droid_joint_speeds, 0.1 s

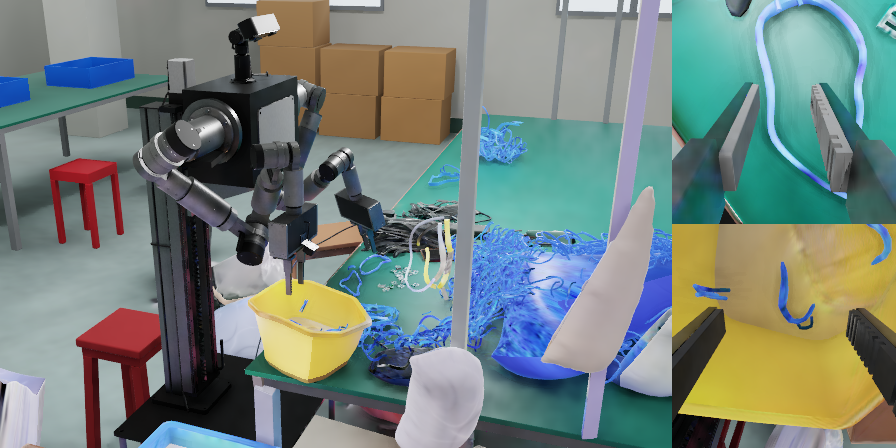R joints 126 -124 -78 -125 -65 141 -45, 241 -265 162, 0 0 -100, -6 -100 0, 55. L joints -76 -115 145 -122 57 126 -74, 261 262 57, 17 27 -95, 83 -56 -1, 25. Camera 847 -1682 869, -32 88 -34, 94 34 0

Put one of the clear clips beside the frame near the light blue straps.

[0.00, 0.00, 0.00, 0.00, 0.00, 0.00, 0.00, 0.40, -0.72, -0.10, -0.60, 0.74, -0.73, -0.15, -0.24, 0.73]
